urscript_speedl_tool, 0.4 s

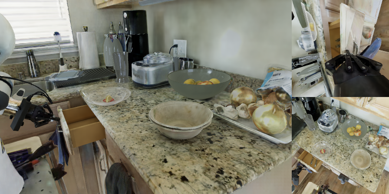R -453 430 869, 73 55 41, -49 83 -25, 0. Camera 360, -2 36 93, 100 5 0

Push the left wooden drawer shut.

speedl(in_tool([0.002, -0.080, 0.114, 0.00, -0.01, 0.00]), a=5)
rq_move(254)
